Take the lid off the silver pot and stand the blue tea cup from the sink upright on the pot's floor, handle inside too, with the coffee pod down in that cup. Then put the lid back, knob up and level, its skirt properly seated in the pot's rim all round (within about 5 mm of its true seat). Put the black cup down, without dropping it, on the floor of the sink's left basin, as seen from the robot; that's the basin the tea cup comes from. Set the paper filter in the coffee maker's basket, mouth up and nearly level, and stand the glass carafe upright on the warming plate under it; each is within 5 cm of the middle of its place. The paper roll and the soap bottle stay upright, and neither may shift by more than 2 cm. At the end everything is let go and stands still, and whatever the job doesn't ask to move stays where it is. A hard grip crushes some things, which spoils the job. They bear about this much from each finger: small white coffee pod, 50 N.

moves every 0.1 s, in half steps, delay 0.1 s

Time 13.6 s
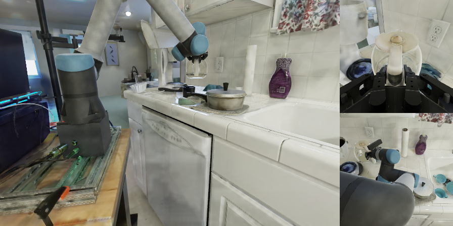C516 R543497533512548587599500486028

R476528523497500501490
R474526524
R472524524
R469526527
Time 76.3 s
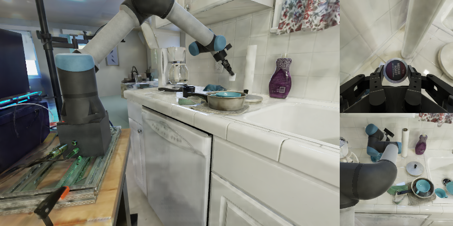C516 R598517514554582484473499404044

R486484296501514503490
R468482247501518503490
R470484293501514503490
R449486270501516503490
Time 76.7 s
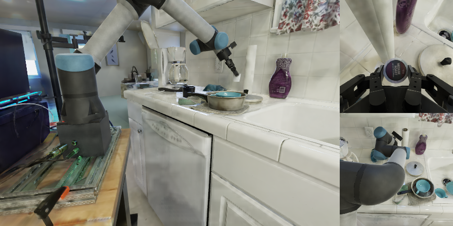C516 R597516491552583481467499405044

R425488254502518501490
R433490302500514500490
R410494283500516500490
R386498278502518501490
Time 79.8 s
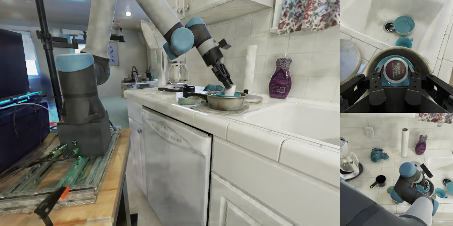C516 R562525422547584473450500413044

R500544500
R498540499
R498538499
R498536499
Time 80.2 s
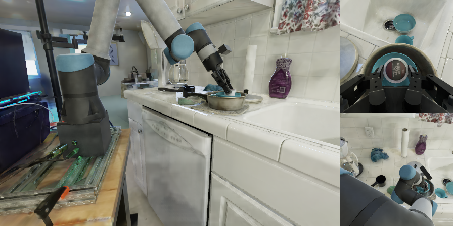C516 R562530422547584473450500413044

R498532499
R498526499499500502514
R498518499499500502511
R498514499499500502511
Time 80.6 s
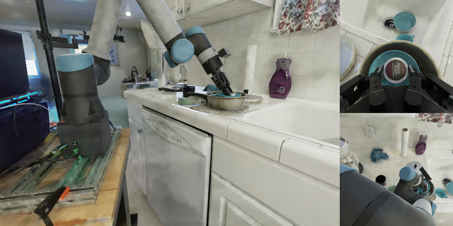C516 R562532422547584473450500413048

R498510499500500500511
R498508499
R500506500
R500504500
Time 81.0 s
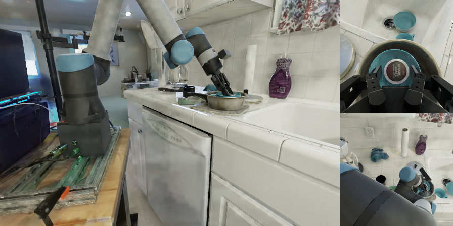C516 R562533422547584473450500413055

hold
hold
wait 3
R497470503504500506500
R494442504507500511500
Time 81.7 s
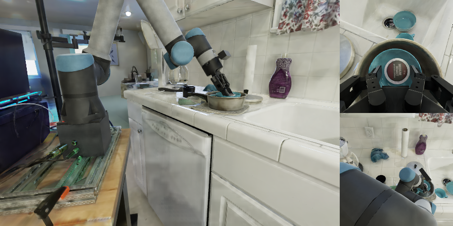C516 R561533422546584473450500413055

R494426504514500525500
R497420503520500533500
R499422502525502541500
R500424500529502547500
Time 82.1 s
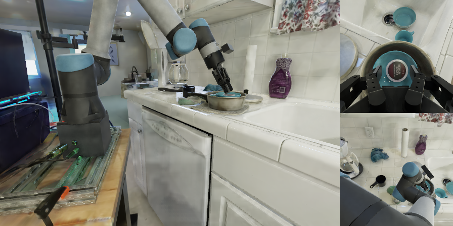C516 R561526422537590478450499413055

R500442500523502536500
R500456500516500525500
R500470500510500514500
R500480500504500506500
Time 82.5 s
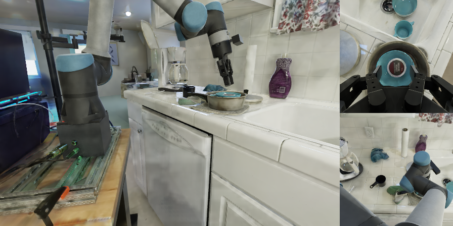C516 R561520422523596486450499414055

R502486501
R502490501
R502492501
R502494501
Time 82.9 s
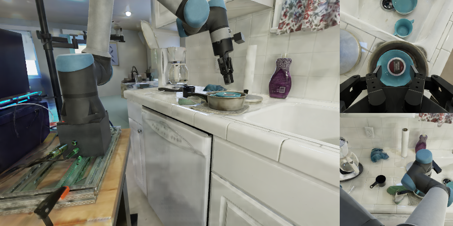C516 R561519422522597487450499414055

hold
hold
hold
hold
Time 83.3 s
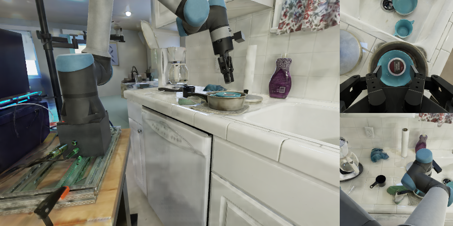C516 R561518422522597487450500414055

hold
R507502505502500501500
R525504518505502504500
R554506539508506507500
R585510564512510513500
R610514590515514516500
R627520611518518521500
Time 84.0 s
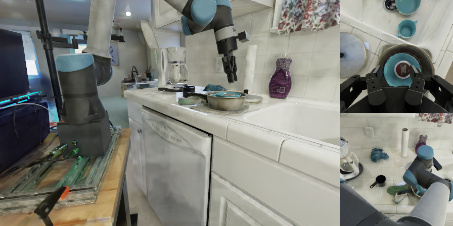C516 R568518427519598490447502415055

R633526630517522523500
R631532642516522525500
R619538645516522525500
R602540638514522525500
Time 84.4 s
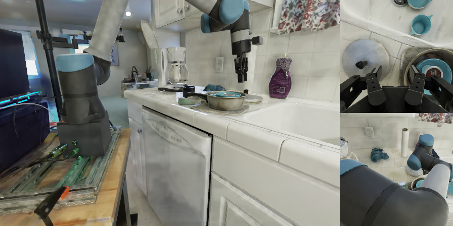C516 R585521442510599496440502420055

R579538621511518521500
R555532593508514518500
R534524564504510512500
R518518539504506508500
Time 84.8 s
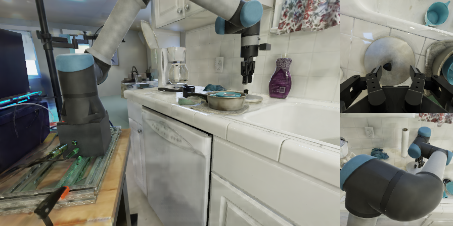C516 R594524456501600500433501425055

R507514522
R502510511
R499510508
R498508506
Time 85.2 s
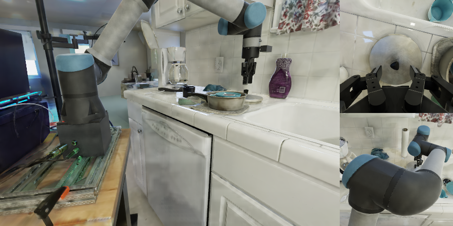C516 R595525457500600501433501426055

R497508503
R497506503
R497504501
hold
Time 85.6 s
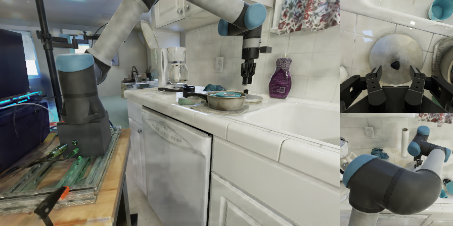C516 R595526458500600501433500426055

hold
hold
hold
R500512500498498499487
R500522500498498499487
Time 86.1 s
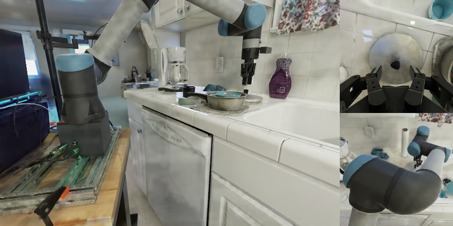C516 R595526458500600501433500426055

R501534503498496499487
R501542503
R501546503
R501540503
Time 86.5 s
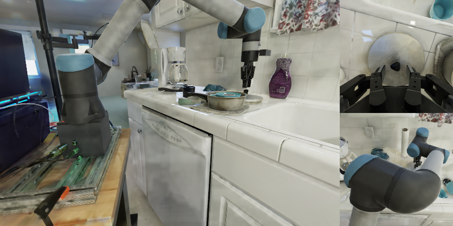C516 R595530458500600500434500425042

R499542502
R500544500
R500542500
R500538500
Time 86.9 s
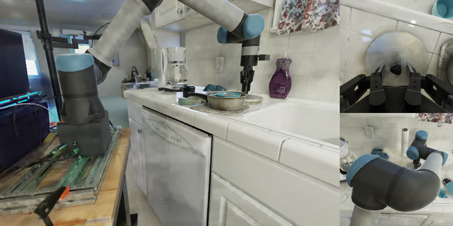C516 R595535458500600500434500425042

R500532500
R500522500500498500460
R501514498500498500460
R501508498500498500460
